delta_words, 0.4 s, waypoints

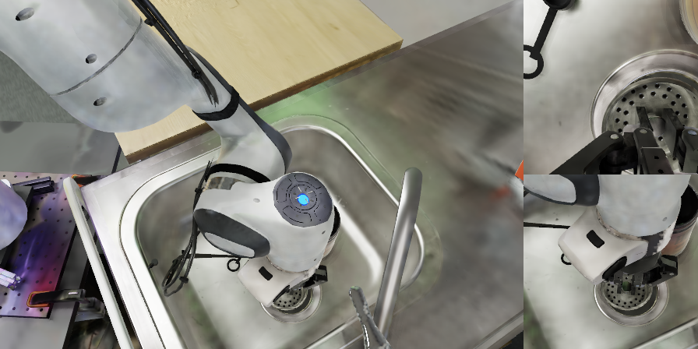R 44 756 228, -1 100 0, 100 1 0, 17. Camera 610, 0 85 53, 100 0 0

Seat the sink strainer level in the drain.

R right 6 down 3 near 1 tipright 1 close 17
